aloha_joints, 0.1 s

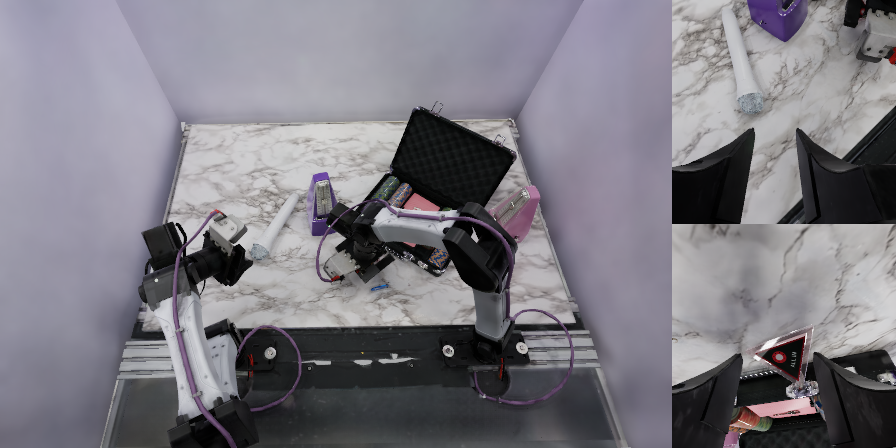R joints 52 114 76 -50 6 -76, 257 -52 19, 8 -2 -100, 79 61 6, 69. L joints 23 39 42 -58 51 48, 185 263 179, 63 -57 -53, -67 -74 0, 39. Camera -171 60 941, 50 -1 -87, -2 -100 0
[0.404, 0.681, 0.729, -1.004, 0.896, 0.844, 0.47, 0.901, 1.982, 1.323, -0.867, 0.097, -1.318, 0.82]

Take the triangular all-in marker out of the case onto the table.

[0.404, 0.681, 0.729, -1.004, 0.896, 0.844, 0.47, 0.895, 1.996, 1.305, -0.833, 0.092, -1.323, 0.82]
